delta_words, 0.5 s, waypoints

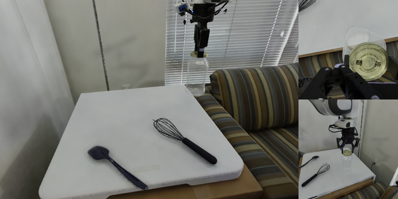R 187 181 664, 0 100 0, 7 0 100, 65. Camera 433, -1 50 87, 100 3 0

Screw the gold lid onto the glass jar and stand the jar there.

R left 94 near 160 ccw 35 close 41
